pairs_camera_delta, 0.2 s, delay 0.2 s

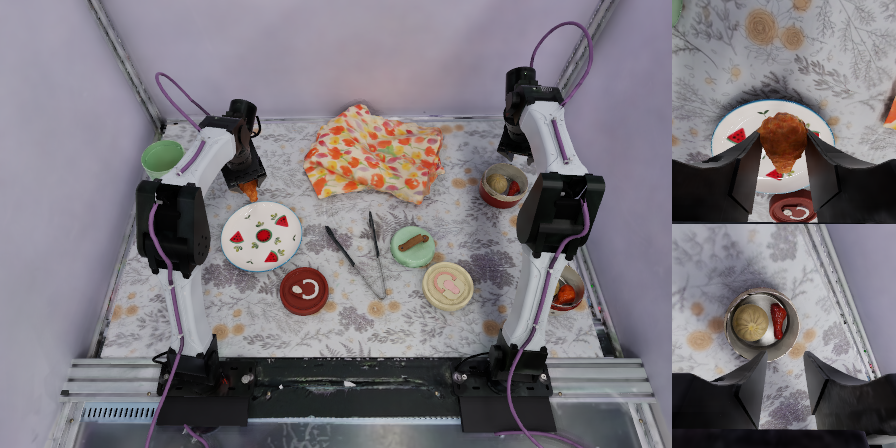R 445 -162 1004, 47 14 87, 82 28 -49, 39. L -218 -98 1036, -13 18 98, 91 -37 19, 40. Camera 937, -2 -52 -86

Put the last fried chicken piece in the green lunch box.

R: position x=-62 y=+47 z=-17 rotation rx=-7.5 ry=-3.6 rz=+10.8 grip=+1 | L: position x=-32 y=-39 z=-69 rotation rx=+3.7 ry=+0.9 rz=+2.3 grip=-40
